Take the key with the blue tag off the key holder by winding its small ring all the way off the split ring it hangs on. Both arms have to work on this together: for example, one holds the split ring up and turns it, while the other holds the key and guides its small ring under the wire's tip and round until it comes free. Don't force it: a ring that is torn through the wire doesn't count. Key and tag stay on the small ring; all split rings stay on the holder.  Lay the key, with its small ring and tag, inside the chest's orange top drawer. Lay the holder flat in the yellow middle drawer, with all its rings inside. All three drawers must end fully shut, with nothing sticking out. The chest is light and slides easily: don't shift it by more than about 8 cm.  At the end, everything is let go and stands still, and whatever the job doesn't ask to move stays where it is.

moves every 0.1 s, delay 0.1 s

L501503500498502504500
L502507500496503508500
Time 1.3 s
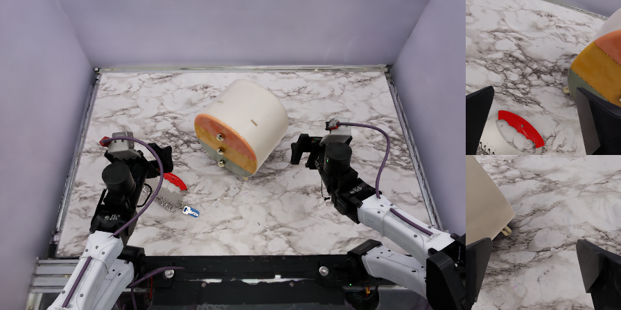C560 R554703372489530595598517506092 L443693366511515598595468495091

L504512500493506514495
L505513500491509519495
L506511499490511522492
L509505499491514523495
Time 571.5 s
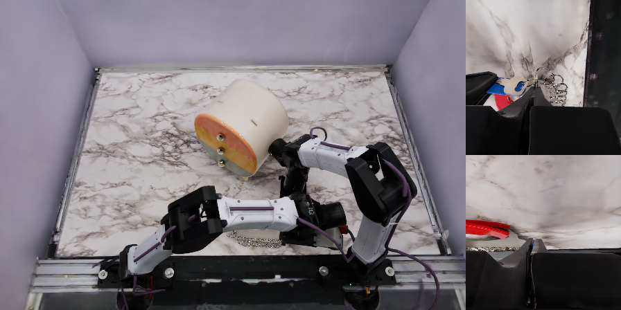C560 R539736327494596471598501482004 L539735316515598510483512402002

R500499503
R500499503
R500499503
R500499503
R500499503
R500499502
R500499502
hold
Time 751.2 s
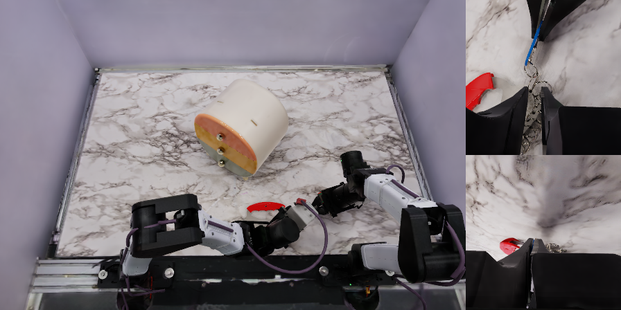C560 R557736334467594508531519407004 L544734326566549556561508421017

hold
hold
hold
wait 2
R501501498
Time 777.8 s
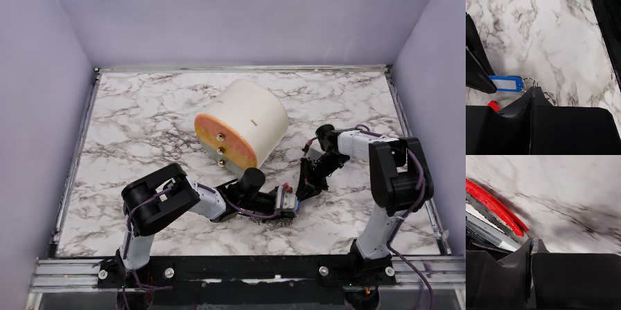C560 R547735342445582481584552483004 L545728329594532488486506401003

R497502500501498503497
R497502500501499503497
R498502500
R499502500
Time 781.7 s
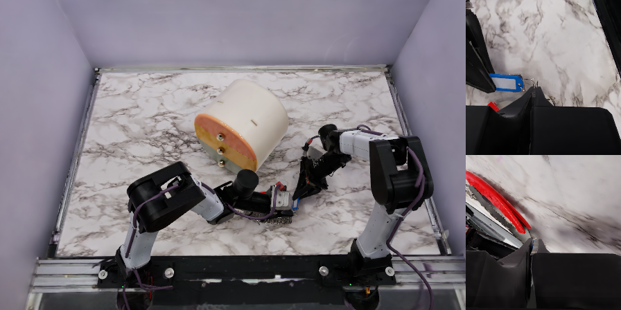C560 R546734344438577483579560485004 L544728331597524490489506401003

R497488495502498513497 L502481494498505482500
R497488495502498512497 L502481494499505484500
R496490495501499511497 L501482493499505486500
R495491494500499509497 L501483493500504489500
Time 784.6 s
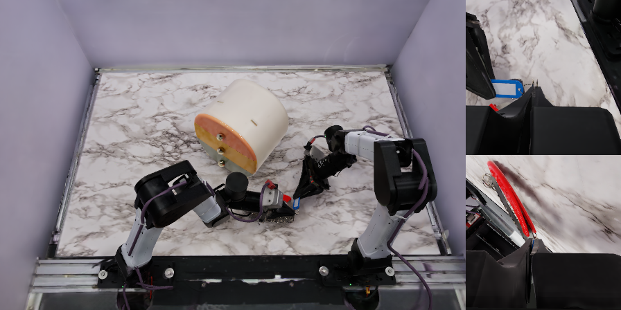C560 R546731343431571483573567485004 L544723329599510486486506401003

R505511500498499480497 L502515502501499515500
R505511501498500480497 L501515504501498515500
R506509504499500480497 L500514506502498515500
R506508504499500480497 L500514507502497515500
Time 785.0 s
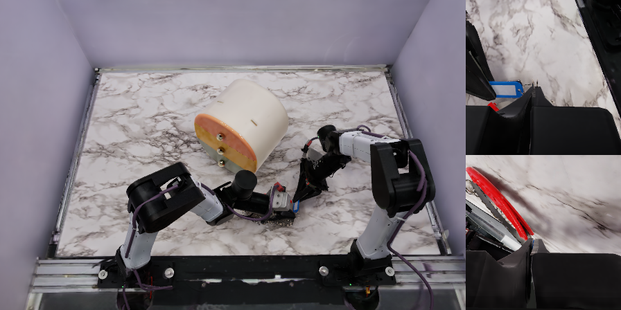C560 R546733341442579480581556484004 L545726328596522485484505401003

R506507504499500482497 L499513507502497513500
R506506503499500484497 L498512506501497511500
R505504503498500488497 L498510506501497508500
R505503503499500491497 L498508506500498506500
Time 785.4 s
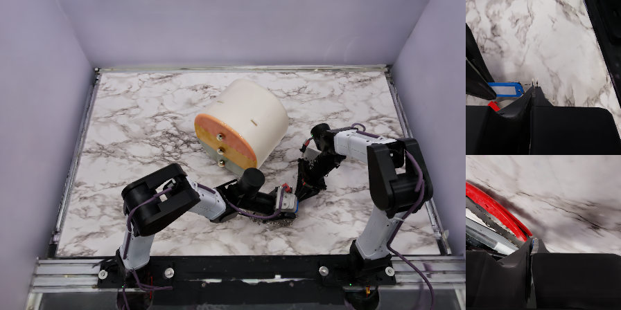C560 R546735342451585480587546484004 L545727328594531487484506401003

R505502502499500492497 L498507506500498505500
R504502501499499493497 L497507505500498504500
R504502501499499494497 L497507505500498504500
R504502501499499495497 L498506504499498503500
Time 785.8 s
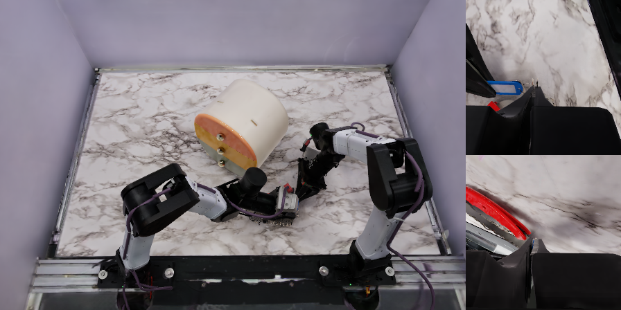C560 R547735342454587480589543483004 L545728329593533487484506401003

R503502500499499496497 L498504503
R502503500 L498503502
R501503499 L498503501
R501503500 L498502501
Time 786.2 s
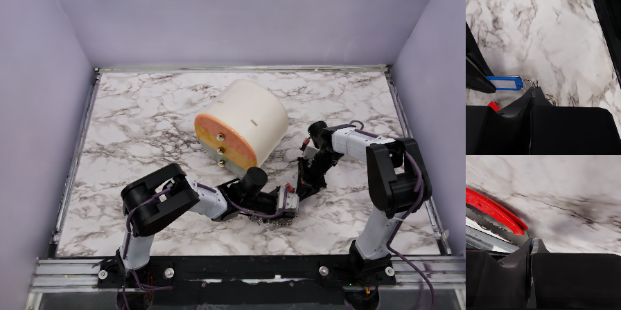C560 R547735342457588479590540484004 L545729329593535488485506401003

R501503500
R501502501
R501502501
hold
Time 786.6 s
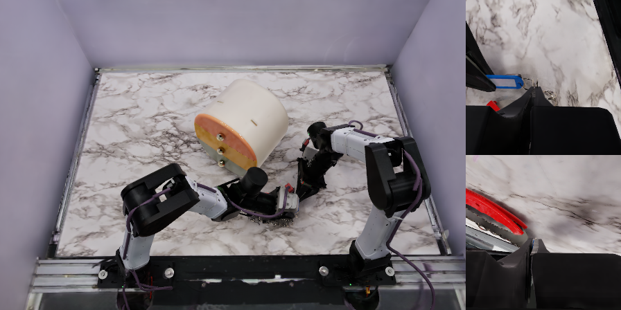C560 R547735342458588479590539483004 L545729329593536488485505401003

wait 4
R501501501500500499497 L501501499
R501502501500500498497 L501502499
R501502500500500496497 L501503500501500501500
R502502500500500494497 L501505500
R501502500499500493497 L501506500
R502502500499500492497 L500508501501500502500
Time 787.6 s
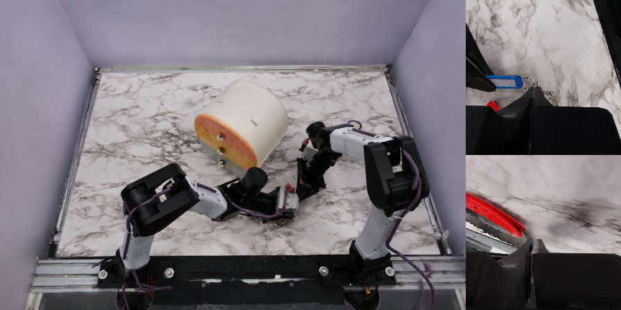C560 R547736342460589478591537484004 L545729329593536488485505401003

R502502499498501491497 L500510502
R503502499498501491497 L500511501501500503500
R503502499498501491497 L500512501501500504500
R503502499498502491497 L500512501501500504500
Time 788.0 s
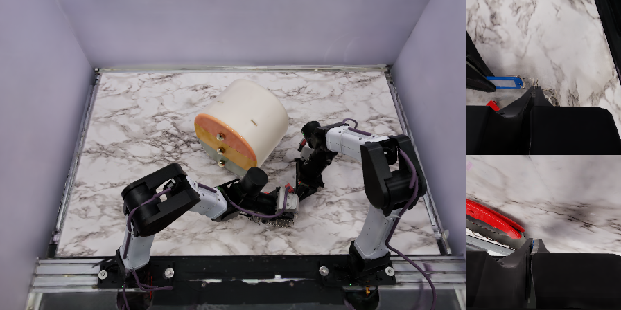C560 R547736342466591477594531484004 L545730329592537488486505401003

R503502498499502492497 L501512501501500504500
R503501498499502493497 L501512501501500504500
R503500498499501495497 L501510501500500503500
R502499498499501497497 L501509501
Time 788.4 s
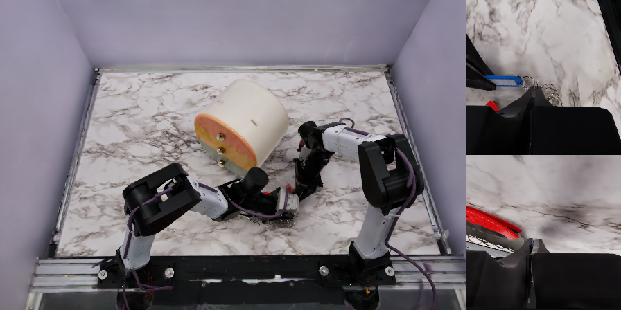C560 R547737342471593477595526484004 L545731329592538488485505401003

R502499498 L501508501
R501499498 L501508500
R501499498 L500507500
R500499498 L500506500
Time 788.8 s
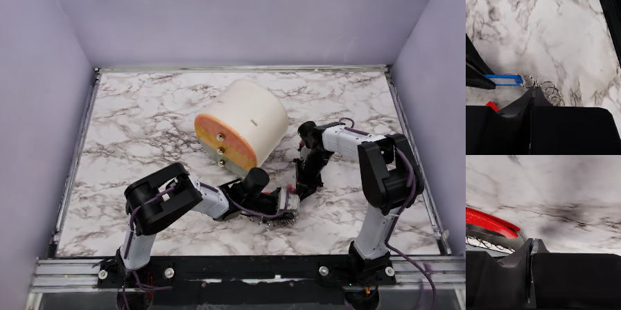C560 R548737342472593477596524483004 L545732330592538488485505401003

R500499498 L499504499
L500503500
R499499498 L499502499
hold
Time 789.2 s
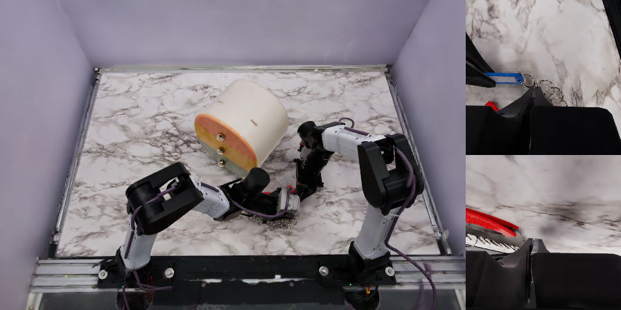C560 R548737342473594477596523483004 L545733330591539488485505401003

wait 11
L500501500
R499500500
R500501500 L500502500
L500503500
R500501500 L500504500
R500502500 L500504500
L500504500
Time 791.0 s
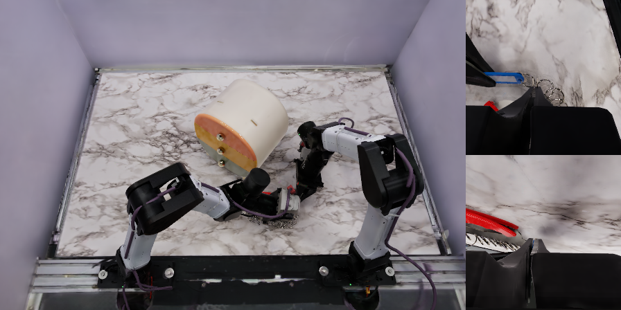C560 R548737342473593476596523483004 L545733330591540489485505401003

L500504500
L499504500
L499503500
L499503500
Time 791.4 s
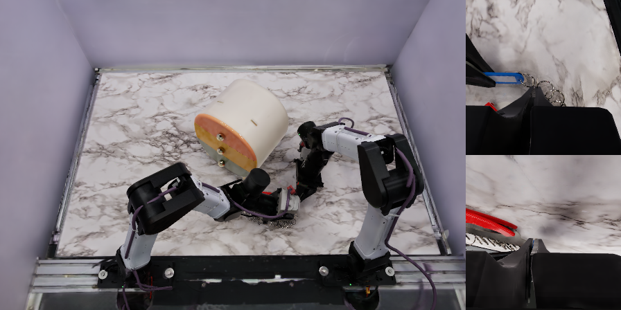C560 R548737342474594476596523483004 L545733330591539489485505401003

L499502500
L499502500
L499502499
L499502500
L499502500
L499502500
L499502499
L499502500
L499502500
L499502500
R501499499 L499501500
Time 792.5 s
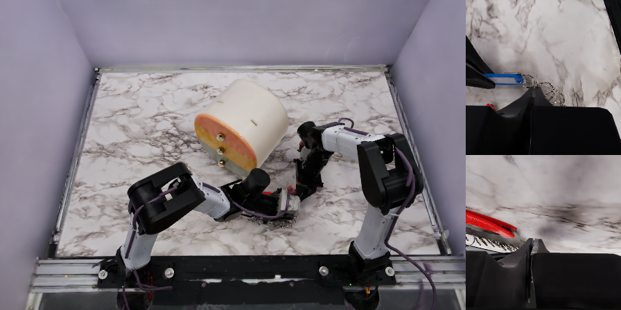C560 R548738342473594477596523483004 L545733330591539489485506401003

R502499499 L499501500
R502499499
R502499499
R503498499 L499501499
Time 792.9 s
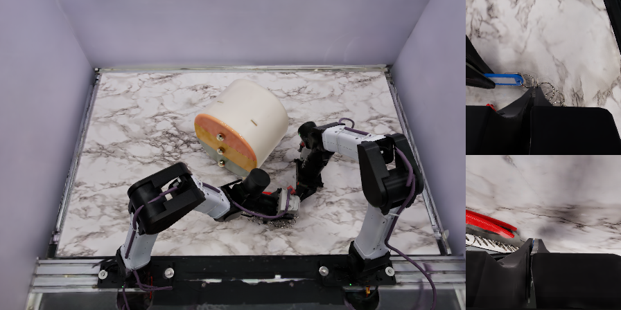C560 R548738342473593477596524483004 L545733330591539489485506401003

R503498499
R502498499
R502498498
R502498498
R502498499
R502498499
R502499499
R502499498
R502499499
R502499498
R502499499
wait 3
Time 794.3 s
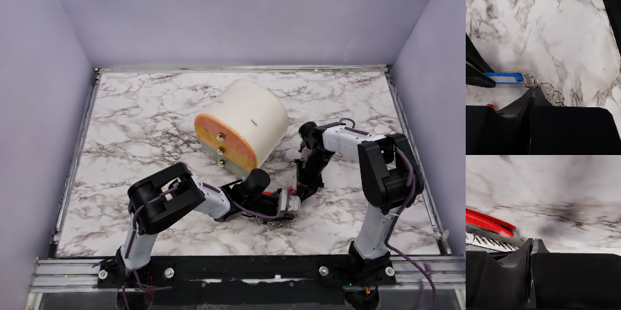C560 R548738342472593476596524482004 L545733329591539488485506401003

hold
hold
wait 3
L498500501500499501514
L498500501500499501509
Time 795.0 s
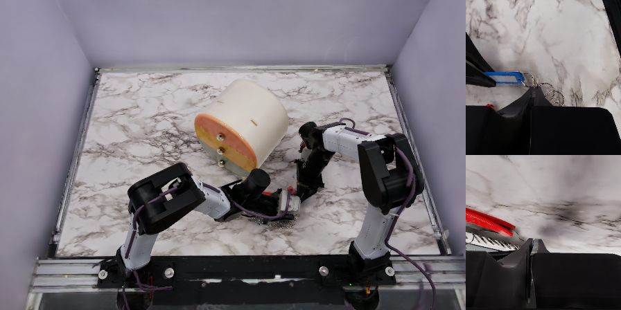C560 R549737342473593475596524483004 L545734329591539488485505401004

L500498501501500500506
L501496501
L501496501501500503500
L501496501502500507500
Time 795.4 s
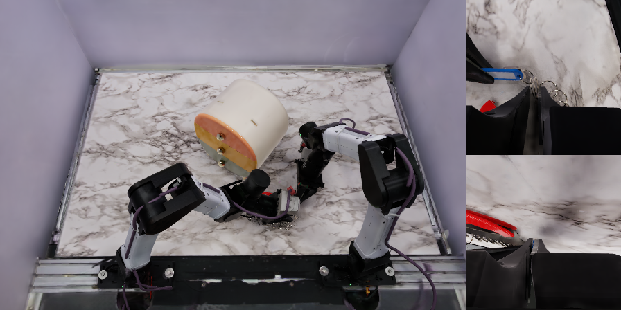C560 R549737342472593476596524483004 L545734329591540489486505401012

L502496501504499514500
L502496501505499519500
L502497501506499523500
L501496502507499525500
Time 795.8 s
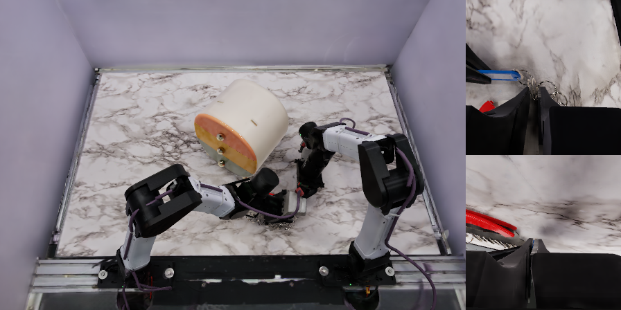C560 R549737342473593476596524483004 L546735329584553490486504401012

L500495503507498526500
L500495503508498526500
L501496505508498526500
L502498507508498525500
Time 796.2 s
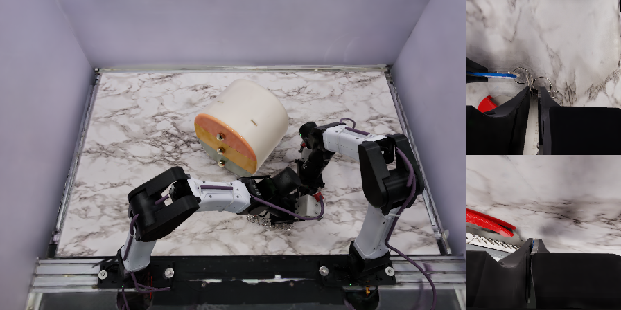C560 R549737342473593475596523483004 L546735327567574494485505401012

L502498507508498525500
L502497507508498525500
L502496507508498524500
L502496506508498522500
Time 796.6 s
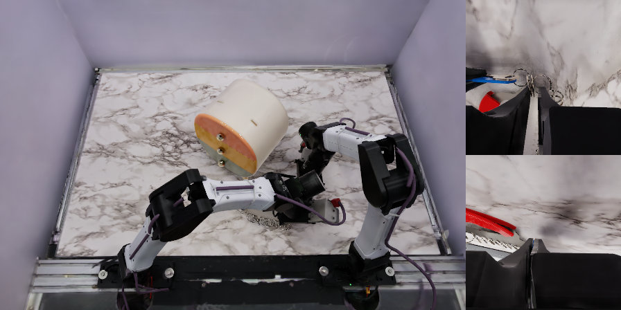C560 R549737342473593476596523483004 L547736328544590500485507401012

L502495506507498519500
L502495506506498516500
L503495505505498512500
L503494505504498508500
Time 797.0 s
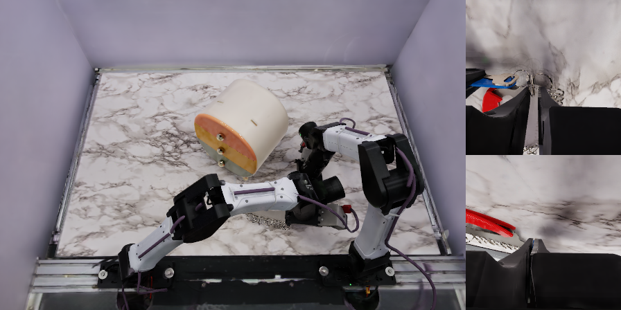C560 R549737342473593476596523483004 L547737328523597505483509402012

L504494504503497504500
L506494504502497500500
L510493504502498497500
L514493504502498494500
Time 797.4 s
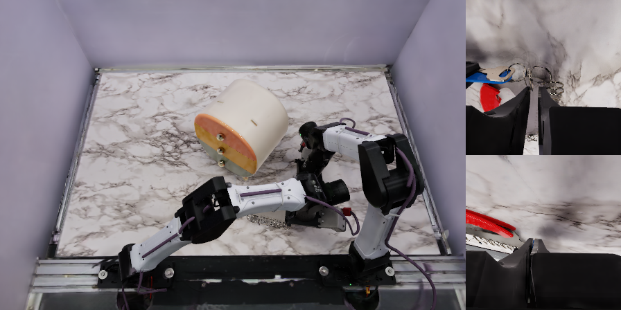C560 R549737342473593476596523483004 L544737328512599507482509402012

L517493505502498493500
L517493505502499493500
L515494504502499494500
L511498503501500495500
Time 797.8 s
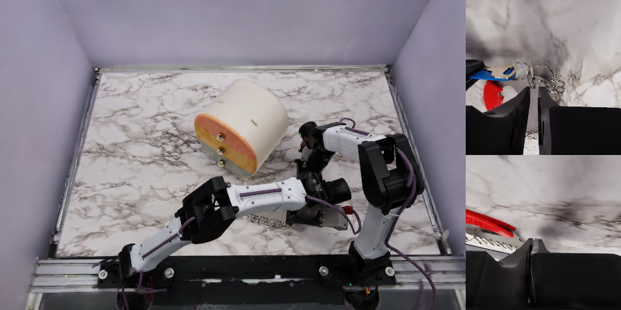C560 R549737342473593476596523483004 L545735329514599508483510402012

L506501502
L504502501
L501502500
L499502500
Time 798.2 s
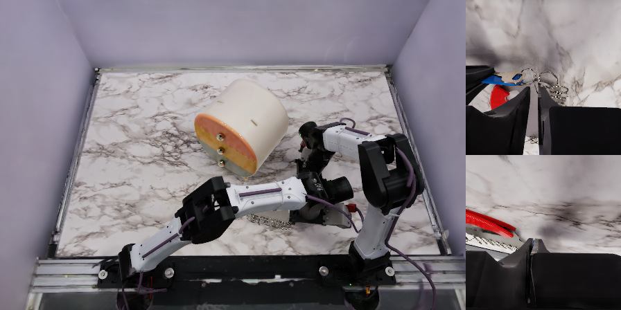C560 R549737342473593476596523483004 L548735329518598509484512402012

L498502499
L497502499
L497502499
L497502499
L497502499
L498502499
L498501500
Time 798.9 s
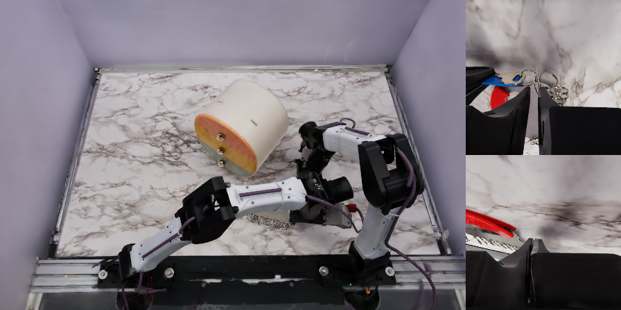C560 R549737342473593476596523483004 L548735329518598509484512402012

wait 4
L500501499
L500502498
L501503498
L501503499
L502502499500500500495
L502501499500500500495
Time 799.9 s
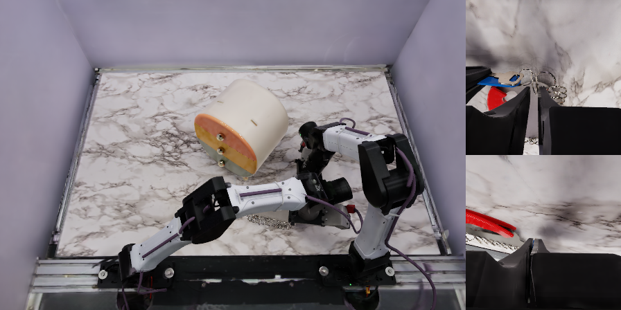C560 R549737342473593476596523483003 L547736329517598509484511402011

L502501499500500500495
L503501499500500499496
L503501499
L503500499
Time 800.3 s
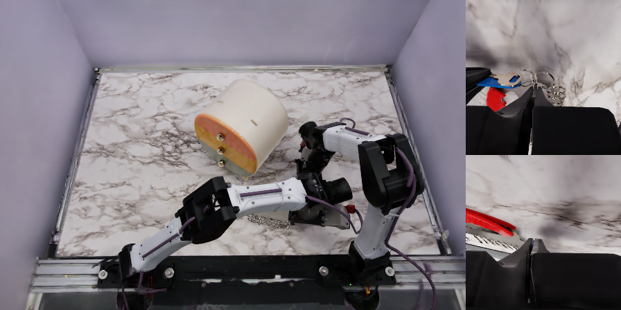C560 R549737342473593476596523483004 L547736329517598509484511402003

L502500500
L502500500
L502501500500500500508
L502500500
L502500500
L502500500
L502500500
L502500500
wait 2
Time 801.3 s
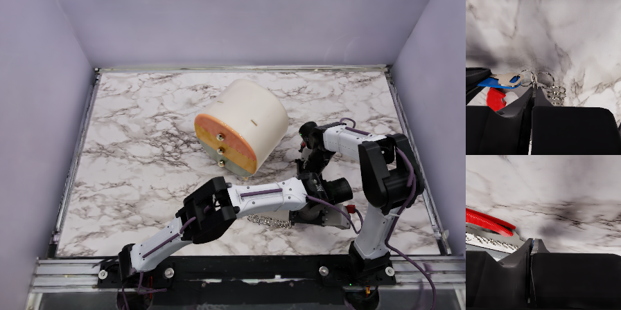C560 R549737342473593476596523483004 L547736329517598508484511402003

hold
hold
L501500499500500499514
L501500499500500499507
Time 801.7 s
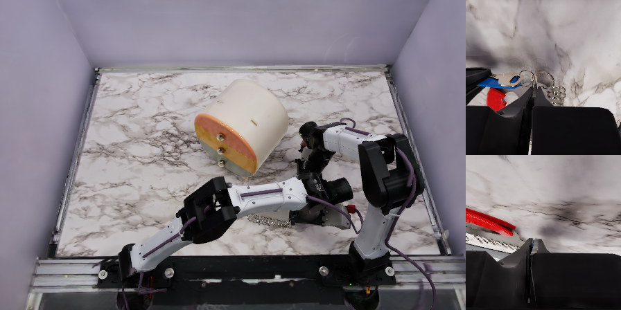C560 R549737342473593476596523483004 L547736329517598508484511402004

hold
L500498502
L499498502
L498499502
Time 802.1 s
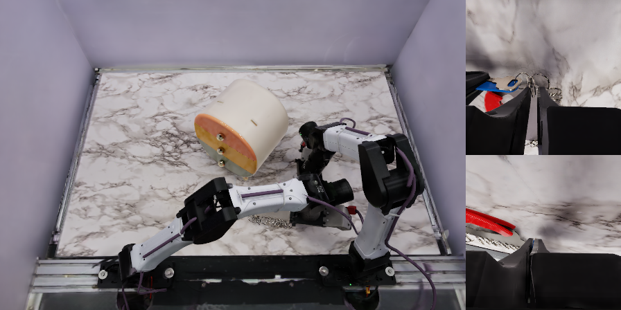C560 R549737342473593476596523483003 L548737328518598508484511402011

L498499501
L498499501
L499498501
L500498501
L501498500
L501498500
L501498500
L501498500
L501498501
L501498500
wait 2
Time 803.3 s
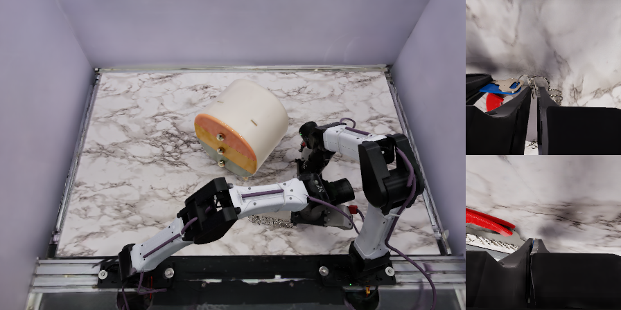C560 R549737342473593476596523483003 L549736329519598508484511402011

L498499500
L497500500
L498500500
L498501500
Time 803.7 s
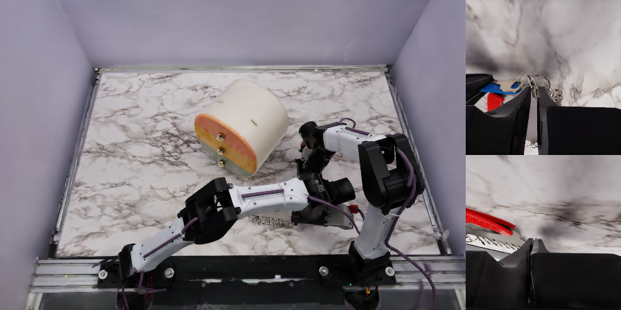C560 R549737342473593476596523483003 L549736329518598508484511402011

L498500500
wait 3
R500501499
L500500501
R500502499 L500500502
R500503499 L500500503
R499503499 L500500503
R499503499 L500500502
R499503499 L500500502501500500495
R499503499 L501500502501500500495
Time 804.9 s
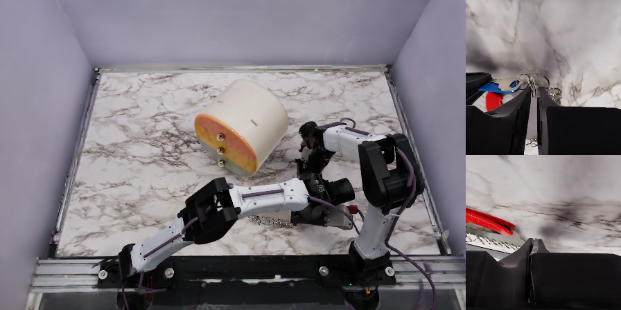C560 R549737342473593476596524483003 L549736329518598508484511402009

R499503499 L500500502500500500495
R499503499 L501500502
R500503499
R500503499
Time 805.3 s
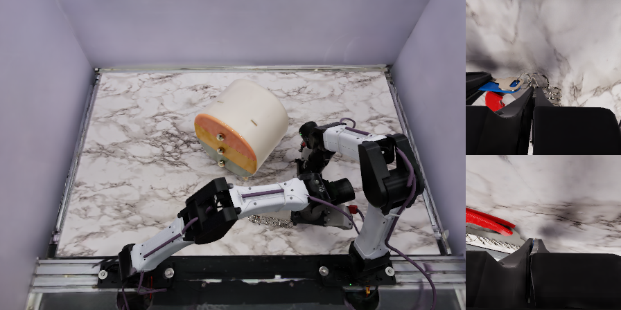C560 R549737342473593476596524483003 L549736329517598508484511402004

R500503499 L501500500500500499508
R500502499
R500502499
R500501498
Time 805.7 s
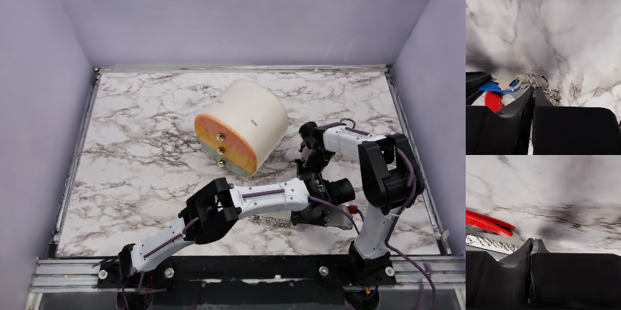C560 R549738342473593477596524483003 L549736329517598508484511402004

R500501498
R500501498
R500500498
R501500498
R501500498 L502499500
R501500498 L502499500
R501500498 L502499500
R501500498 L502498500
R501500498 L501499500
L501498501
L501499500
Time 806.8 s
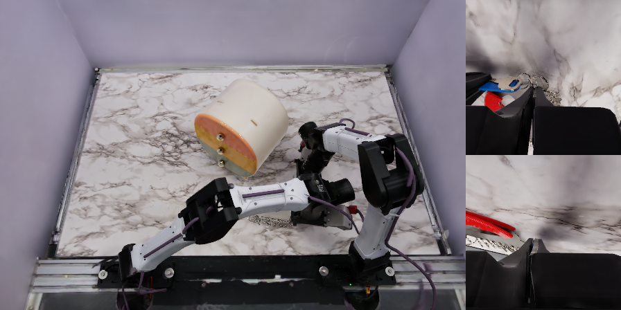C560 R548738342473593477596524483003 L549737329517598508484511402004

L502498500
L502499500
hold
hold
hold
hold
L501499500
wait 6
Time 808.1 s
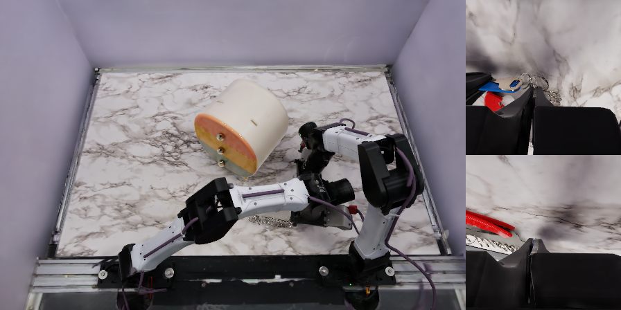C560 R549738342473593477596524483003 L549737329517598508484511402004

hold
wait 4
L501498501501500499500
R500499502 L501497501500501497500
R500498502 L501495501500501496500
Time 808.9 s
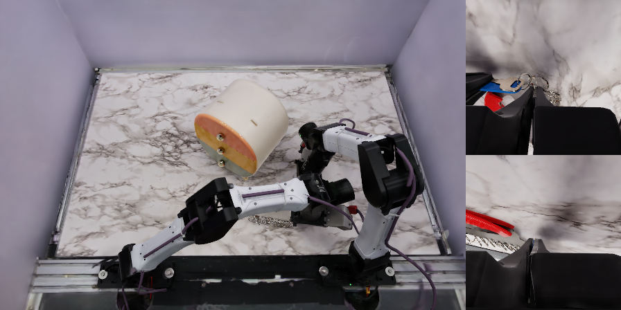C560 R549738342473593476596523483003 L549736328517598508484511402004

R500497502 L501494501500501494500
R500496502 L501493500499501493500
R499495503 L500491501499501493500
R499495504 L500491501499501494500
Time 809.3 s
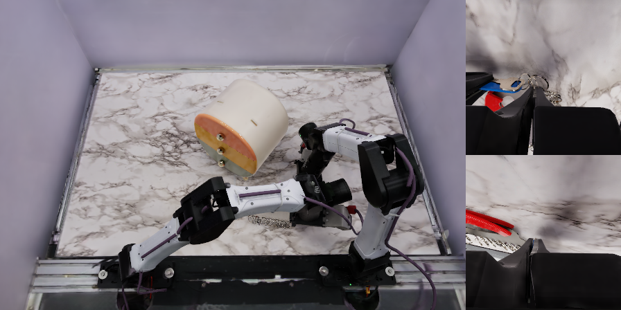C560 R549738341473593475596523483003 L549736328522597508484512402004

R499495505 L500491502499501495500
R499495506 L500491503499501496500
R498495506 L499492503
R498495507 L499492503
